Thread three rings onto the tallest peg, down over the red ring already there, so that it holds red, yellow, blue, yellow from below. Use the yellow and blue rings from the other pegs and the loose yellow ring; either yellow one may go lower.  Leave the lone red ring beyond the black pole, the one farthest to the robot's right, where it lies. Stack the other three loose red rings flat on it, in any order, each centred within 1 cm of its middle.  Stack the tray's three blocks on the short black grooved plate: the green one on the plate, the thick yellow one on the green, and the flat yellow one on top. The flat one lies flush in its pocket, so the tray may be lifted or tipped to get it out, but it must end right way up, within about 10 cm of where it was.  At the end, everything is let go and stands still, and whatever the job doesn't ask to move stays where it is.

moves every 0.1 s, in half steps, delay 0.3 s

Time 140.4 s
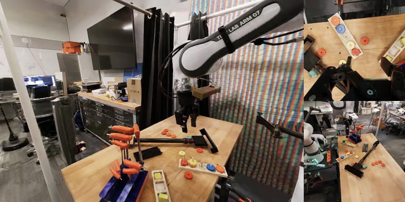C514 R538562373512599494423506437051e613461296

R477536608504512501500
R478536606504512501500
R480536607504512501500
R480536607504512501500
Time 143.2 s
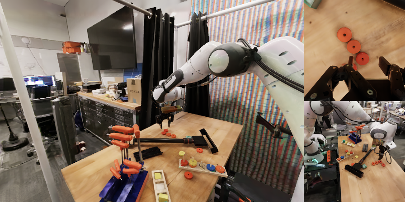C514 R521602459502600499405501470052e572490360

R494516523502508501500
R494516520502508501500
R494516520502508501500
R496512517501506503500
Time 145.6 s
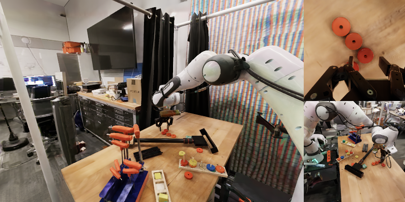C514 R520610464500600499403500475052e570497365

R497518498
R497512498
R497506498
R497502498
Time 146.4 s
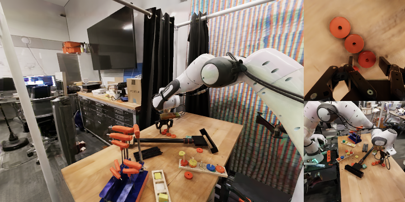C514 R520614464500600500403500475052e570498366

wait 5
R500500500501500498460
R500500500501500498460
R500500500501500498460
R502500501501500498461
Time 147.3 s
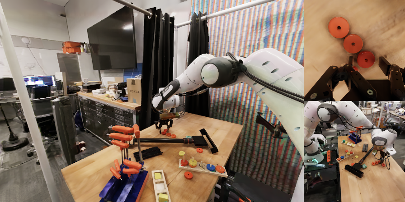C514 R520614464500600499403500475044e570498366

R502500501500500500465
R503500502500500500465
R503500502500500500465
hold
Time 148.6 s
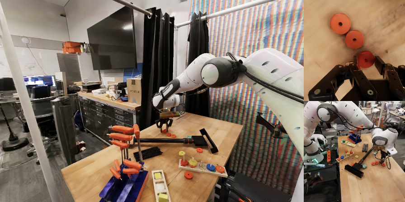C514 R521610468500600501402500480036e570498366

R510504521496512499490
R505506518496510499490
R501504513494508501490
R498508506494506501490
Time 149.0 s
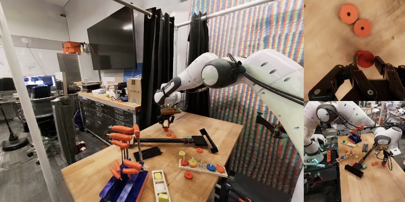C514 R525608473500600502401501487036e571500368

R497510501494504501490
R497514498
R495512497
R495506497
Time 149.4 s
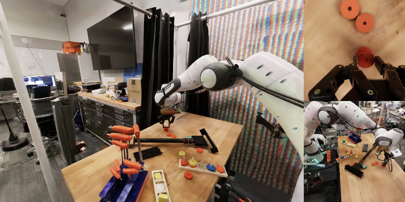C514 R526609475500600502401501490036e571502369

R497502498
R497498498
R497496498
R496496495
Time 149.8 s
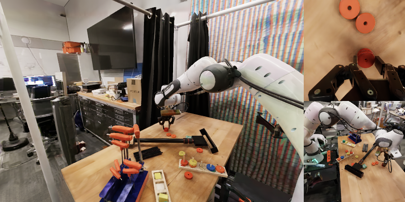C514 R526611475501600501400501490036e571503370

R498498496
R498498496
hold
hold
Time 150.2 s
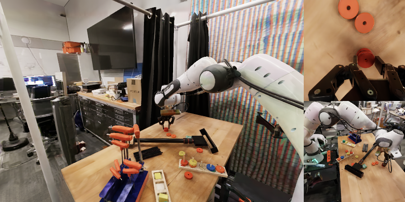C514 R525610475500600500400500491036e571503370

hold
hold
R500500500500498500516
R500500500500498500516
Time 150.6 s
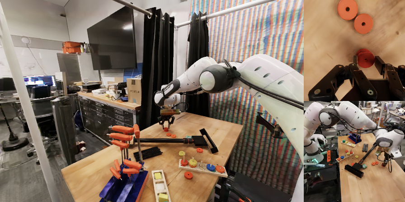C514 R525610474500600500400500491036e571504370

R500500500500498500516
R500500500500498500510
hold
hold
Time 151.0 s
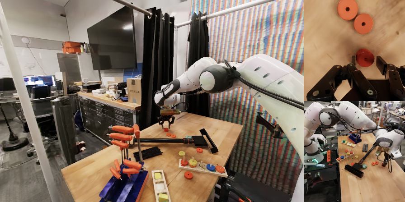C514 R525610474500600500400500491051e571504370

hold
hold
hold
hold
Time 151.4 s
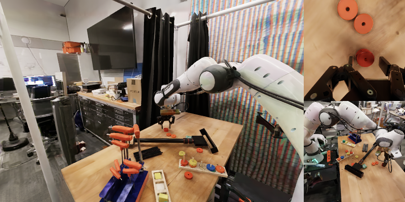C514 R525610474500600500400500491052e571504370

hold
hold
R506466492503502499500
R510430485
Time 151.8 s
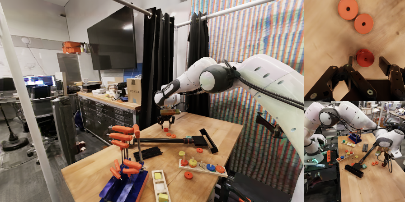C514 R525610474500600500400500490052e571502369

R526420462506504499500
R540420435508506498500
R554432411508508498500
R547454418507508497500
R552470410507508497500
R557480403508508498500
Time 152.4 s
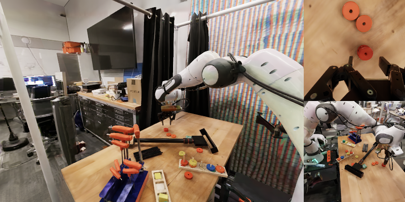C514 R529599471499600503400500491052e573494364

R562486395511508498500
R552486410508508498500
R553486405508508498500
R554486404510508500500
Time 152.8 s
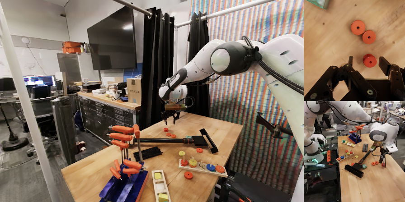C514 R535597462500600504400500493052e577484356

R560488398511508498500
R548490412509506497500
R549488407510506500500
R550488406510506500500
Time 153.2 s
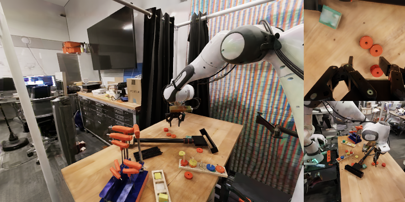C514 R541597453500600506400500496052e580477350

R557488399512506501500
R546488415510506500500
R545488410512506501500
R545488407512506501500
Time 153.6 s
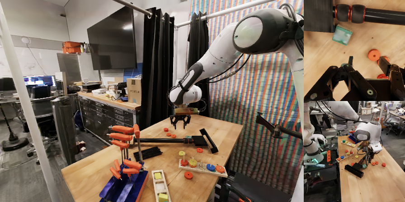C514 R548597443501600508400501497052e585471342

R550490399511506502500
R540490413511506502500
R541494412511506502500
R542498410512506503500
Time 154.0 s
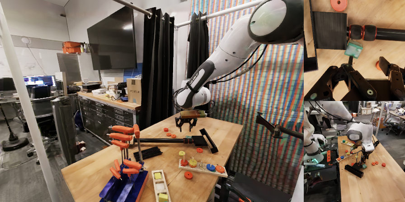C514 R555597433502599511400502499052e590467335

R545504407512506503500
R535502417511506505500
R527510429511504505500
R520514443511504505500
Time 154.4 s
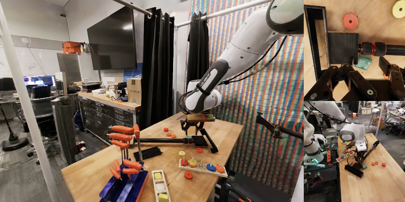C514 R562599423503599514400503502052e595464328

R517520454509504504500
R514520461509504504500
R510516468508504503500
R508512471508504503500
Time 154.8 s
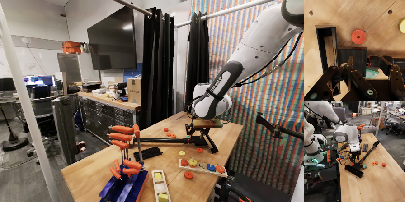C514 R566602415503599516400502503052e598462325

R505510475507504505500
R504510476507502505500
R504512476507502505500
R503512478507502505500
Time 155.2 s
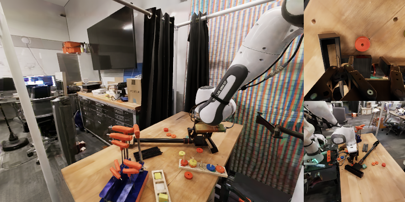C514 R567605413503598518400502505052e598462325

R501508481507502505500
R499504484505502503500
R496502488505502503500
R498500489
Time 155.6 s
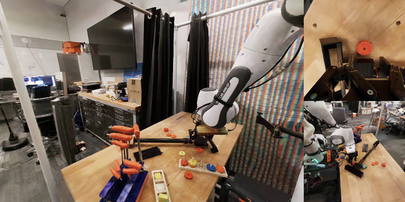C514 R568606411503598519400502505052e599462325

R498500489
R498500489
R498498492
R497496493
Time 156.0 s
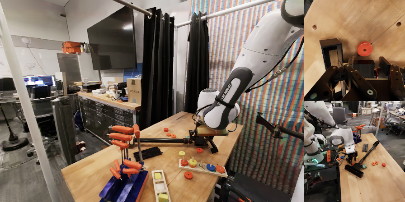C514 R568607411502598520400501506052e599462325

R498494496
R498494499
R498494499
R500496500
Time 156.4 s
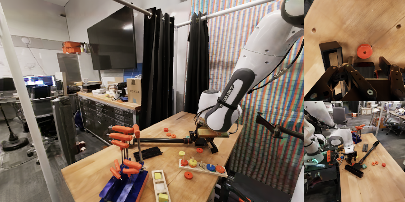C514 R568607410501598521400500506052e599462324

hold
hold
hold
hold
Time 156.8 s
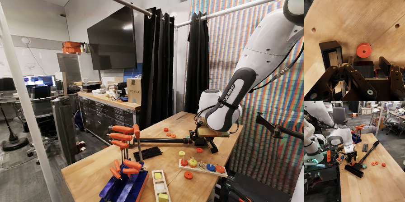C514 R568606410501598521400500506052e599462324

R501510498
R501518498
R502524501
R501528503
R498532506
R497532508
R497534508
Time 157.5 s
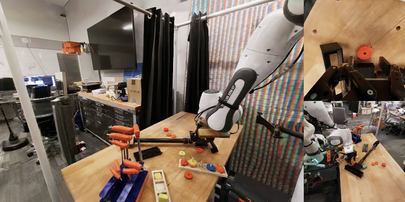C514 R569607409501598521400500506052e599462325

R498532511
R498532511
R499526512
R498518513
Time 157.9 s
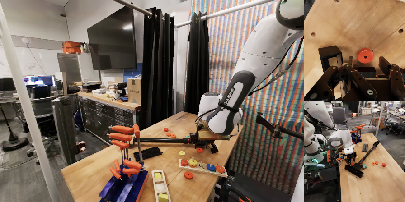C514 R568611408501598520400500506052e597463327

R500514514
R499510516
R499508516
R499508516
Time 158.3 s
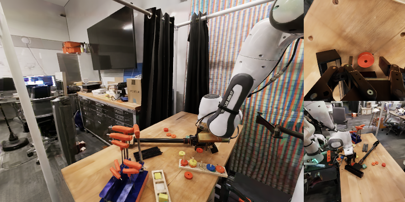C514 R568613408501598520400500506052e596464329

R500508514
R499508512
R498506506
R498502503
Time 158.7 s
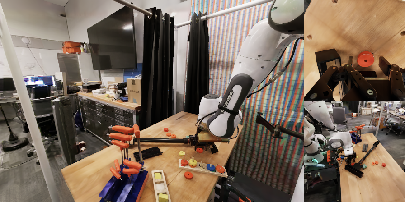C514 R568613409501598521400500506052e596464330

hold
R497498498
R498498496
R499498497
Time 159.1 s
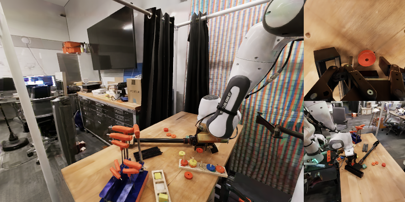C514 R568614410501598521400500506052e595465332

hold
hold
hold
hold
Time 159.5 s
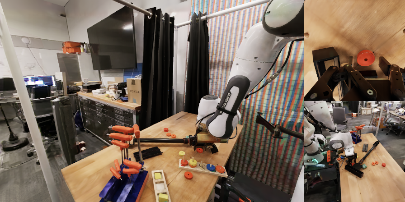C514 R568614410501598521400500506052e595465332

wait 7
R499498497500500500460
R499498497500500500460
R501498496500500500460
R501498496500500500461
R502500497500500500465
R501500498500500500465
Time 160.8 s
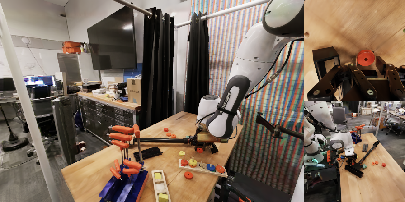C514 R568614410501598521400500506036e595465331

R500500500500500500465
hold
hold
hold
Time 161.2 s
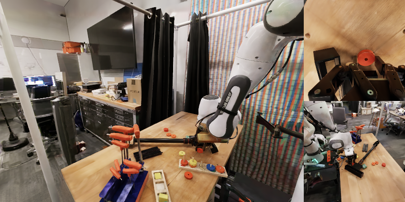C514 R568614410501598521400500506036e596464330

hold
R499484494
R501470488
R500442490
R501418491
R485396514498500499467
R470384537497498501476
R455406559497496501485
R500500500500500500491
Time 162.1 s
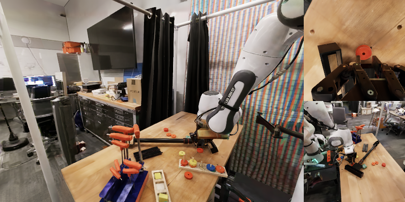C514 R568605410502598522400500507016e600462324

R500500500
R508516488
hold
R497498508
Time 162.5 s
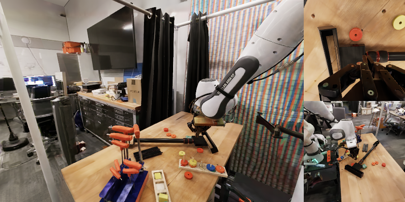C514 R566596413502598522400500507000e603461317

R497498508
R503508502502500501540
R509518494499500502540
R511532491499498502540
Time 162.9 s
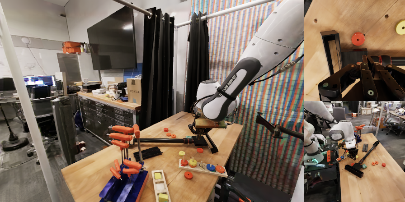C514 R566596413502598522400500507000e603461317

R510542490499498502537
R508546491499498502528
R507544493500496500519
R508540496500496500511
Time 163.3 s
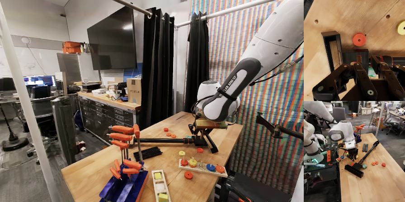C514 R567597412501598521400500508030e603461318

R507536497
R507532497
R507532497
R507530497
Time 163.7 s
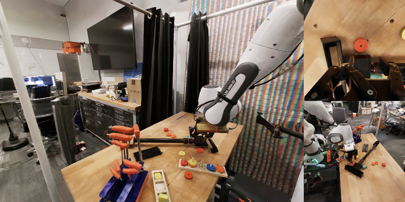C514 R567602411501598521400499508049e601461320

R506524499
R504518501
R504514501
R503512499
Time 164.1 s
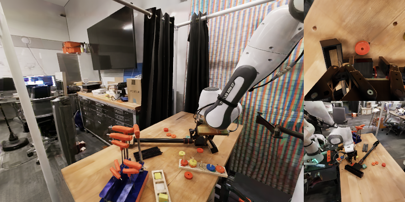C514 R568605410501598521400500507049e600462322

R503512499
R503512499
R503510499
R503508499
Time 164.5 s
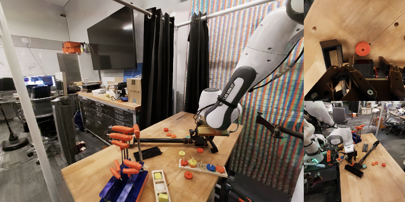C514 R568605410501598521400499506049e600462323

R502504501
hold
hold
hold
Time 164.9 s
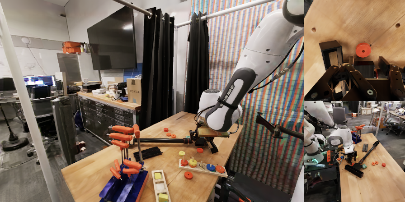C514 R568607410501598521400499506049e599462324

hold
R500506500
R501514498
R501522498
R502524497
R502526497
R503524499
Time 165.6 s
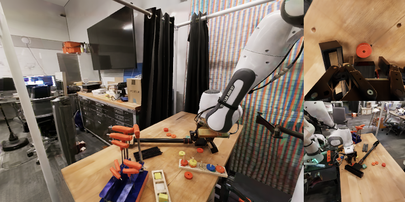C514 R569608410501598522400499506049e599462326

R502524501
R502522501
R502522501
R501516503
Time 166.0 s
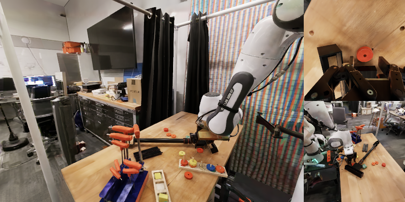C514 R569611410501598521400499506049e597463328

R499510504
R499504504
R500500507
R500500507
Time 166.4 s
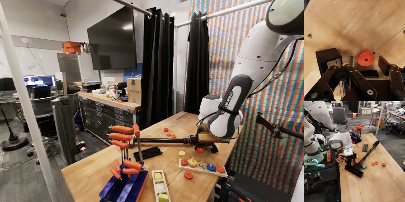C514 R569614409501598521400499506049e596464330

R500500507
R500500507
R499500504
hold
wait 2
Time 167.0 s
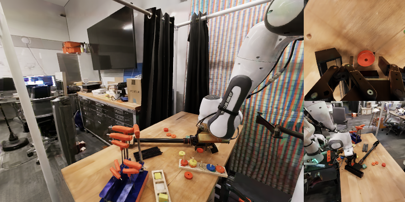C514 R569614410500598521400499506049e596464331

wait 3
R500500500498500499460
R500500500498500499460
R500500500498500499460
R501500498498500499463
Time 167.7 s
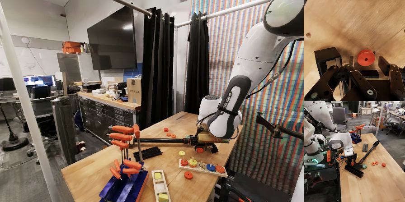C514 R569614410501598521400499506042e595464331

R501500498498500499465
R499500497498500499465
R499500497498500499465
hold
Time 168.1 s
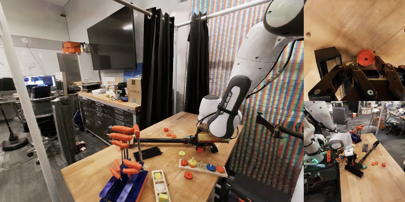C514 R569614410501598521400500506036e595464331

hold
hold
hold
R500486490
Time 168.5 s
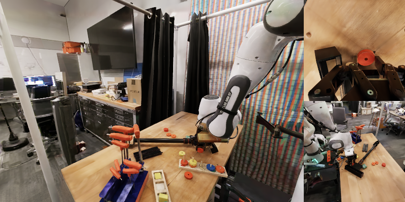C514 R569614410501598521400500507036e595464331

R500470486
R499440487
R498412492
R484388516
R470374537
